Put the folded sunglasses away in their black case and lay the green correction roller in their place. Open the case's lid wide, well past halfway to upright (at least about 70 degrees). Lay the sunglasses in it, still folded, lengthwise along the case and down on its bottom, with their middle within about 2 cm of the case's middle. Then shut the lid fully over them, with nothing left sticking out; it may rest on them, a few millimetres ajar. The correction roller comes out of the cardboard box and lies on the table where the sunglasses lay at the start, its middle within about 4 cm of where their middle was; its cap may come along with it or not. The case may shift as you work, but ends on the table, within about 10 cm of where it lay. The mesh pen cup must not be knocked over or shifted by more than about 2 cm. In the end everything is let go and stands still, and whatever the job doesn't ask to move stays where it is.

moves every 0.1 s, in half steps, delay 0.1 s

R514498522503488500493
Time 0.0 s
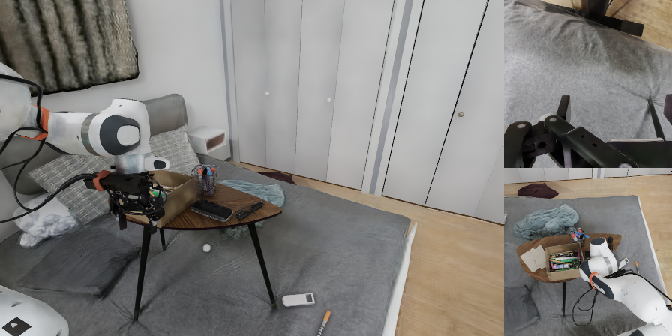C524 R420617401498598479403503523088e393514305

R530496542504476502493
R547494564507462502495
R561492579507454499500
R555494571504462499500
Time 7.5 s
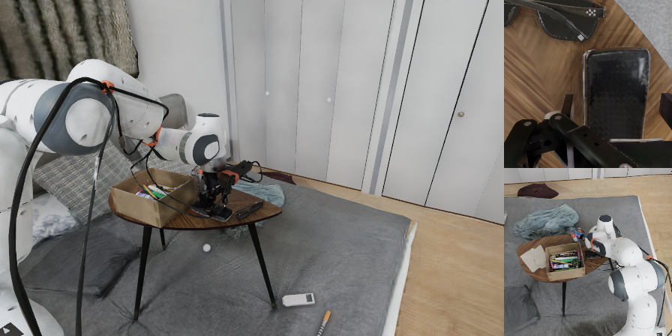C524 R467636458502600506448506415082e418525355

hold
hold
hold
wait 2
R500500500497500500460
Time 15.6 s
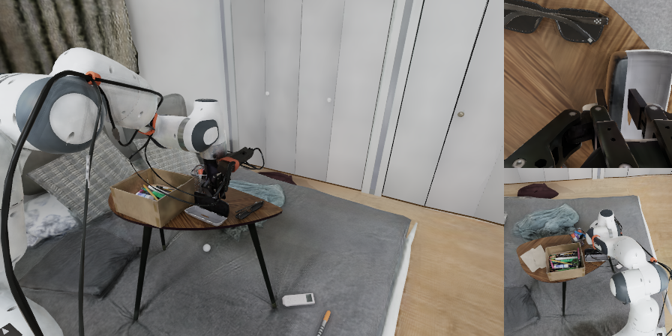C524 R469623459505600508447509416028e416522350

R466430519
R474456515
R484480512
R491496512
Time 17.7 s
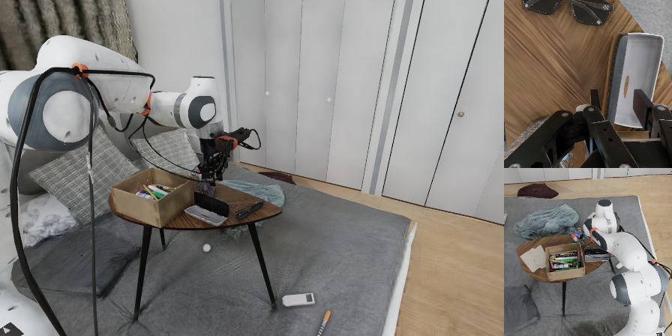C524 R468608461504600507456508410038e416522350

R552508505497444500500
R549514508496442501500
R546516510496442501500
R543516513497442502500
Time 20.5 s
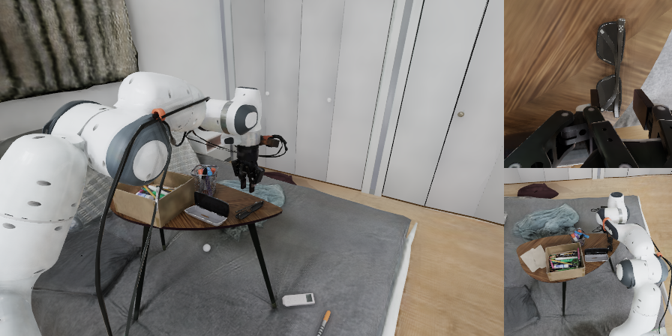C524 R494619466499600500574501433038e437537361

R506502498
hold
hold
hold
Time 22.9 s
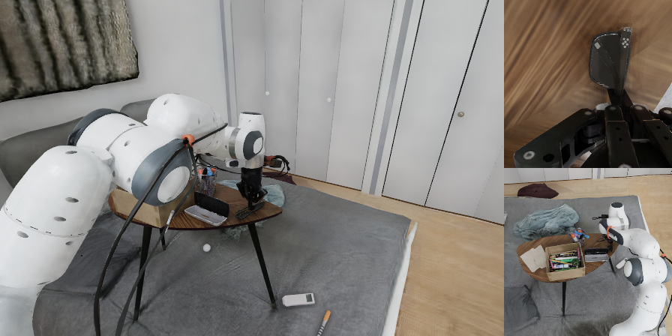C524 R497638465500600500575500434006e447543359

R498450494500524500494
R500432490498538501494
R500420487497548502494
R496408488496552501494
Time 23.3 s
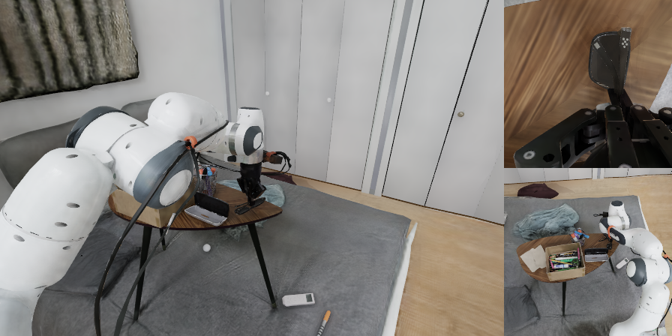C524 R498631465501600502564501423006e447542357

R484404489495554504494
R474406490496554505494
R457414490498556507494
R446422486498556507494
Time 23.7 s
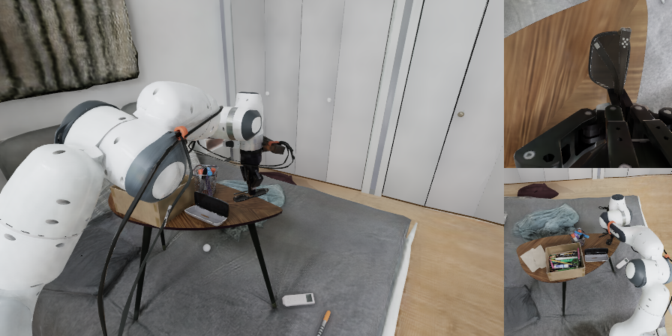C524 R496619465502600501540500408006e444539356

R431440480496556505494
R422454474496556505494
R414474468495556504494
R412486462497556502494
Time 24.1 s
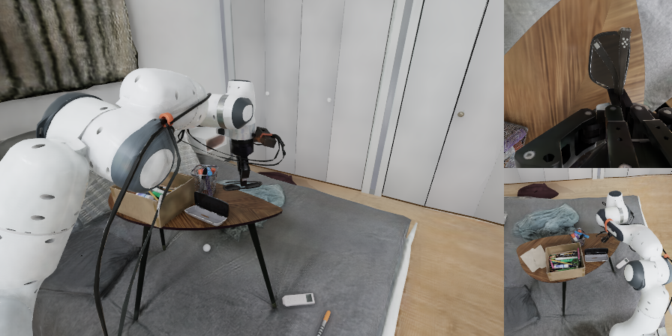C524 R487613465500600501513501401006e439534354

R414494461497556502494
R416500464500556500494
R419502464500556500494
R419502464500558500494
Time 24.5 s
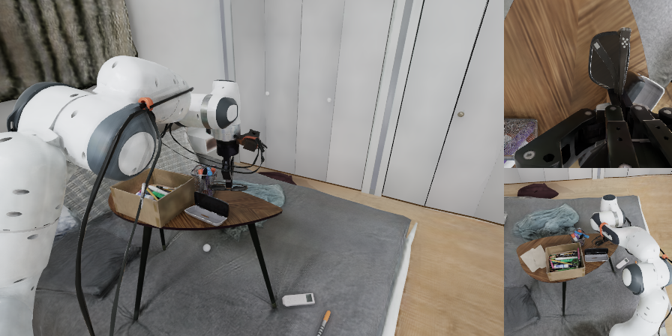C524 R475614462500600499486499401006e433529351

R423500466500554500494
R433496469503548500494
R444494473503542500494
R463490478503530500494
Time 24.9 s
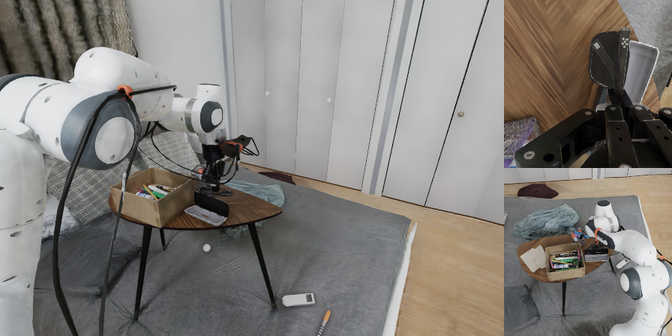C524 R464616459500600499462499407006e427525349

R470490480503524500494
R473490485503522500494
R473490488504520502494
R473490491504518502494
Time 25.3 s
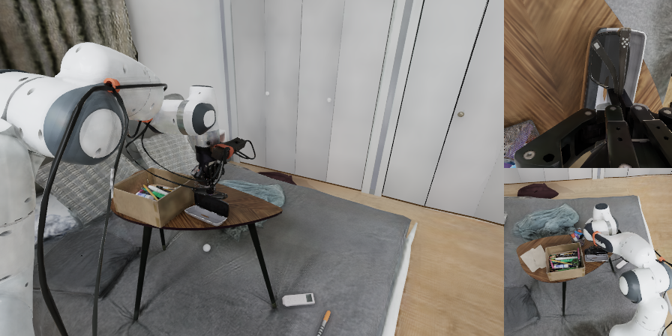C524 R461617457500600498453499412006e424523347

R473488491504518502494
R474488490504518502494
R474486490504516502494
R479486493504512502494
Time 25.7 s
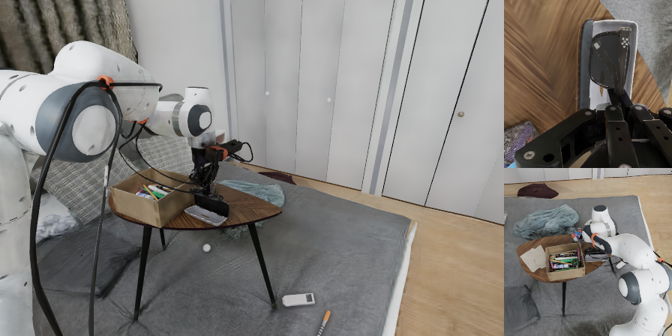C524 R458617456500600499446499416006e422522346

R485484494504508502494
R489484496504506502494
R492484496504504502494
R493484498
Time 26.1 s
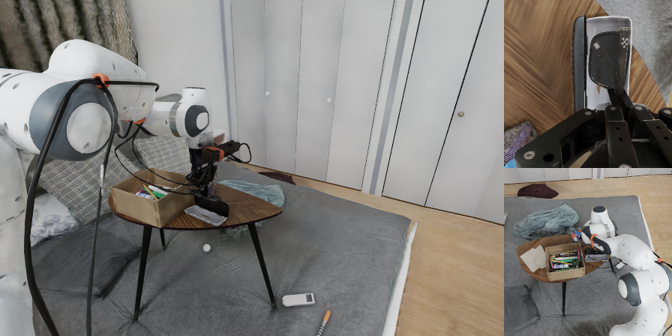C524 R457617456501600499444499417006e421521345

R493484498
R495486496
R496490498
R498496497
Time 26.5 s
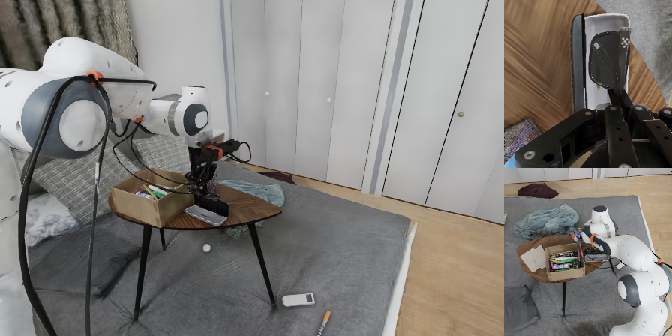C524 R456615456500600500442500418006e420521345

hold
hold
R501504502
hold
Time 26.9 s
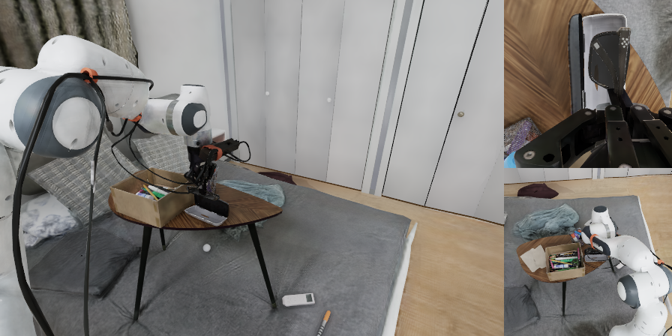C524 R456615455500600500443500418006e419520344

hold
R501500504
hold
hold
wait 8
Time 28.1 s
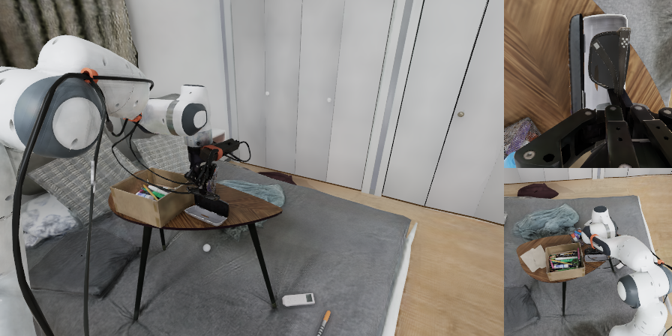C524 R456615455500600501443500418006e419520344

hold
hold
hold
hold
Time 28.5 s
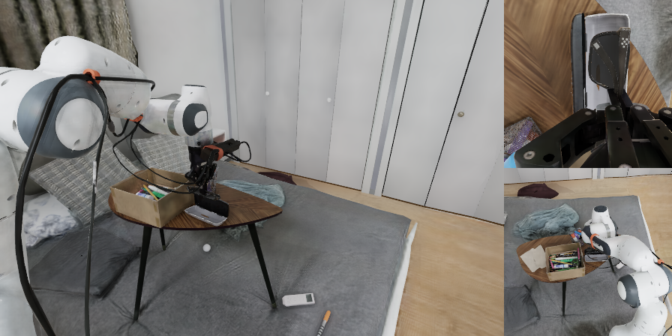C524 R456615456499600501443500418006e420521345

hold
R496516495
R495534491
R496560488499498498494
R496580485
R498588484
R503588485499498496494
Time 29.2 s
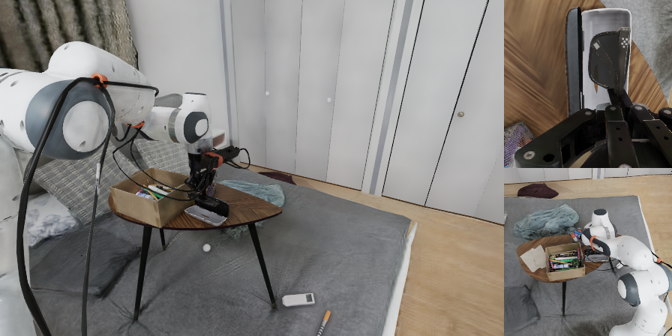C524 R454624455497600501444499417006e422522346

R509576485
R510564487499500493494
R511546489499500493494
R511532489499500493494
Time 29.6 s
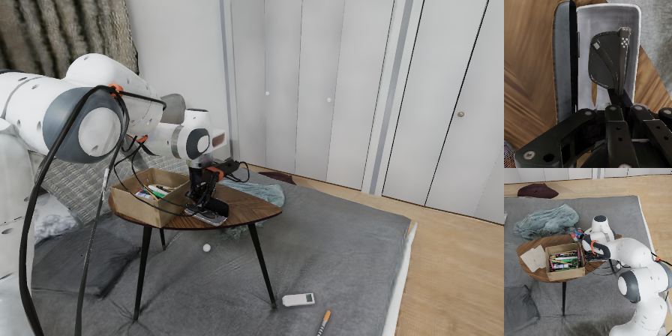C524 R453634455496600500445498416006e424523348

R513518490499502493494
R513510490498502491494
R513506490500502490516
R511504491500502490516
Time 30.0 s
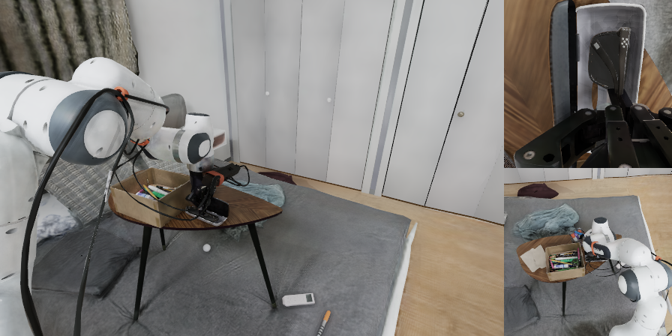C524 R454636455496600500445498416006e425524349

R510488490499502493516
R510472490499502493507
R511444491499502493500
R509418493499502493500
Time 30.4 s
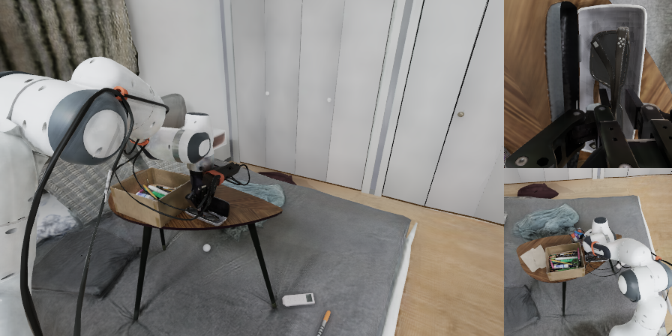C524 R454634456497600501445500416022e424523348

R512396496498502494500
R511384501
R504412499
R498446497
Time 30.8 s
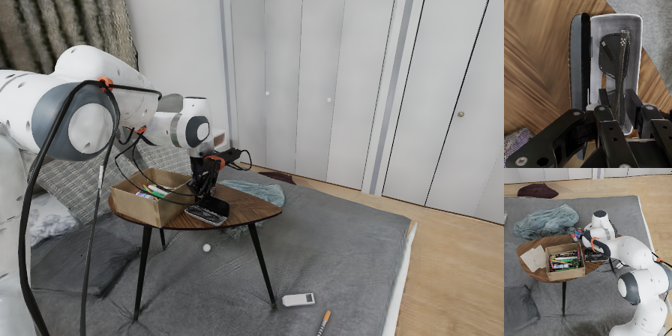C524 R458620457501600502445502417022e422522346

R493478491
R490494490496500505500
R489496489496500505500
R490496490496500505500
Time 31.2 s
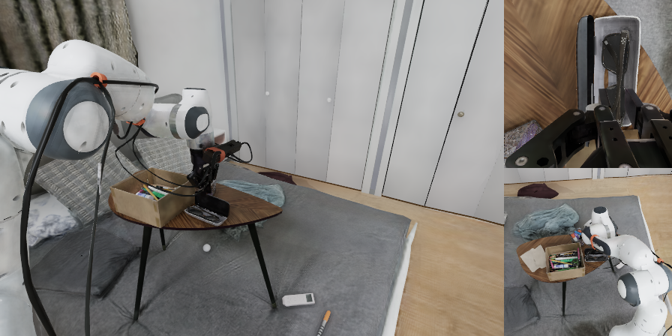C524 R457618457501600502444502417022e421521346

R494496492
R496494495
R498494497
R500496497
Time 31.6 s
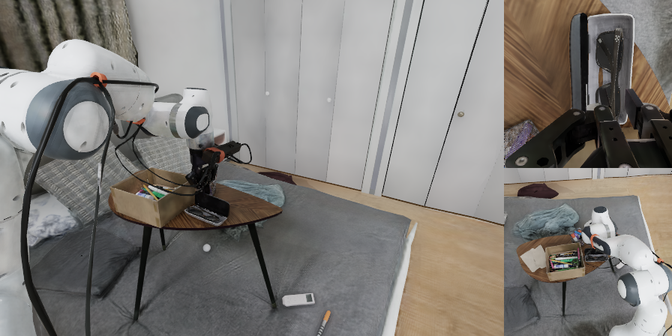C524 R457617456499600500444500417022e421521346

hold
hold
hold
R516498505502500499518
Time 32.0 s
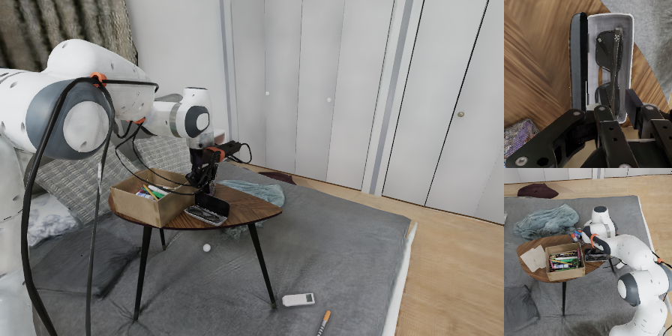C524 R457617456499600500445500417022e421521346

R531500511505500496518
R553506522508502494516
R569516533511502491506
R568538536511502491500
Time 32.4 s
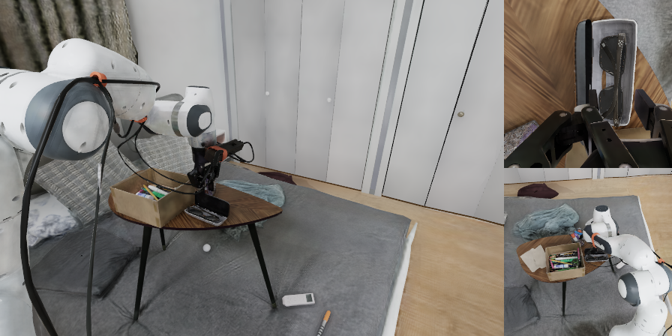C524 R461616457500600503444502417040e422522346

R560560535508500491500
R543570530505500494500
R528570526504498495500
R519556521502500493500
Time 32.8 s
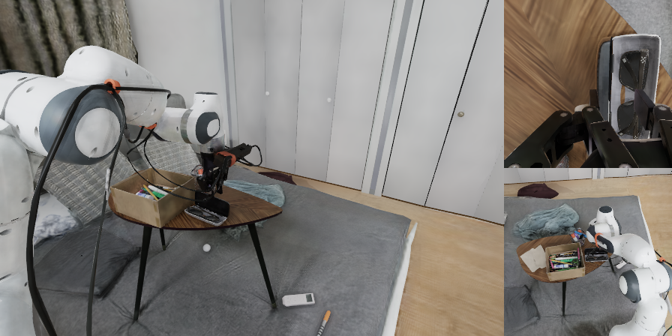C524 R466623459501600505443505418040e425523347

R516542518502500493500
R514528515502500493500
R513520513504500492500
R514516512503500490460
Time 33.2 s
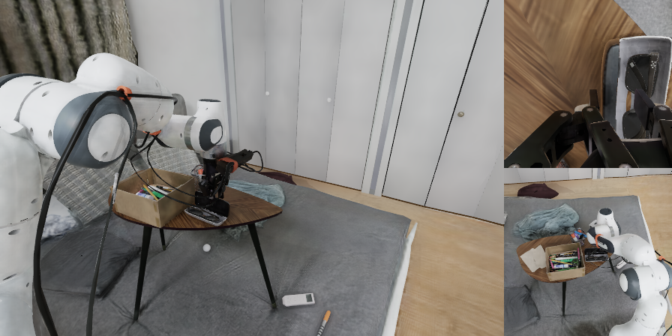C524 R467626460500600505444505418040e427525349

R513516510501500492460
R512516509501500492463
R512516509502500493473
R508514507507502489483
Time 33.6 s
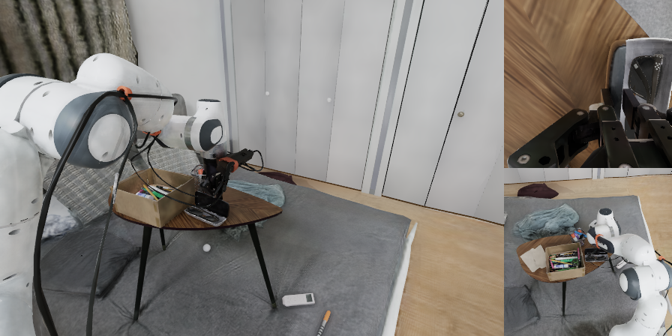C524 R468626461502600506444506417014e427525349

R503512500513502487487
R497508490522502483487
R493500478528502478487
R490492465533504474490
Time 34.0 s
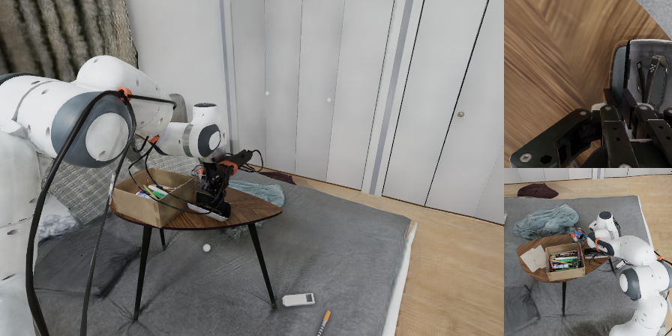C524 R468628464508598517445518418013e425523347

R490488455534504471490
R488488449534504471490
R488490449534504471490
R490492452529504475490
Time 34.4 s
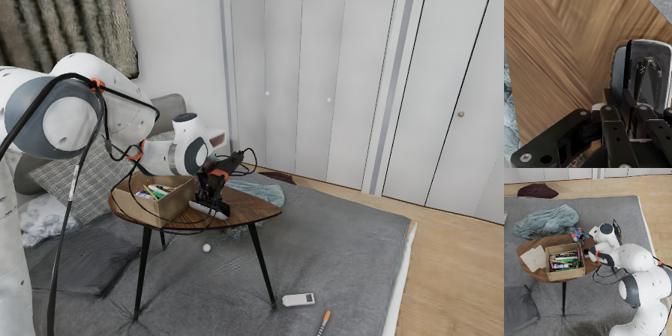C524 R467627462521591535449541424013e419519341

R490494455525504480490
R493496462514504489490
R497496470506504495490
R497494477500504497516
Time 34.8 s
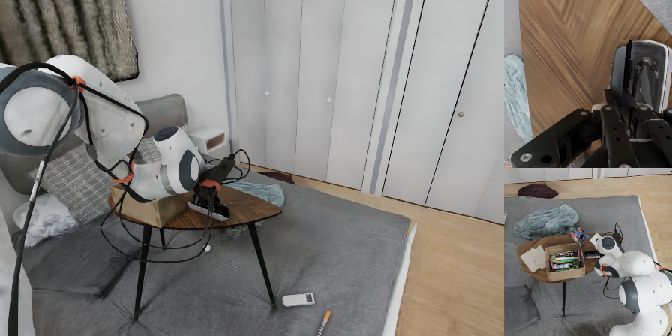C524 R466628458528585545453552429013e415517338

R498494484500504497516
R493496478489504506516
R488496471479504512507
R478496462468502520500
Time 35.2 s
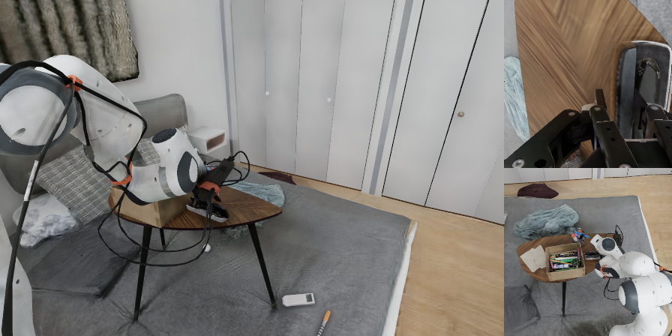C524 R466629456527587541450549429029e414517337

R469492456460498523500
R467496460458498527500
R467504465456496529500
R472512474460496531500
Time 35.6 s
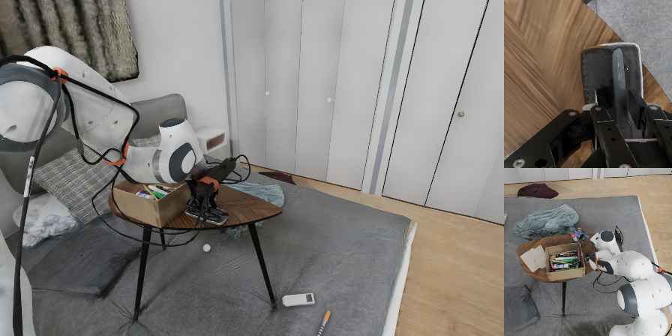C524 R462629449517596522445528421028e412517337

R475520484462496532500
R480524498469496529500
R483524508475496527500
R484522515484496522500
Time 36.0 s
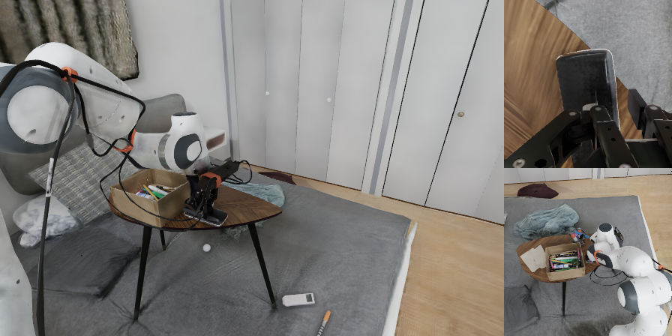C524 R460632444508600505443509419028e415518339

R485516517489496519500
R485512514494496515500
R483514511495496514500
R482516509497496512500
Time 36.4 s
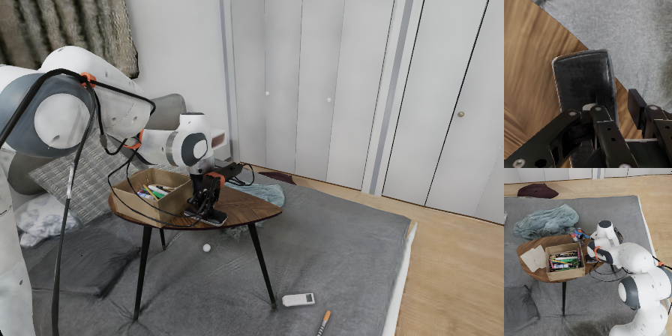C524 R460633445505600502442504418028e418519341

R482516509497496512500
R482506509497496512500
R482498509497496512500
R484468512497496512500
R485440514497496512500
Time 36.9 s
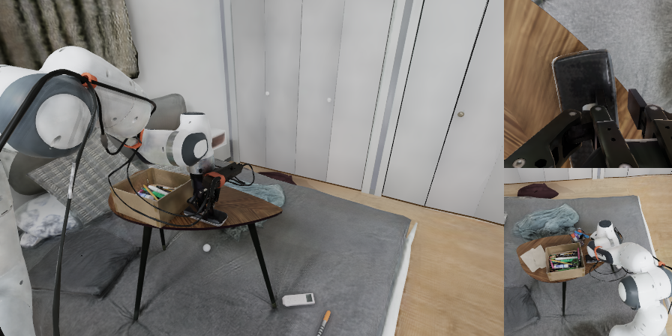C524 R460632445504600501442503418028e418519341

R492400522499496511500
R497372525499496508500
R495394519499496508500
R489430511499496508500
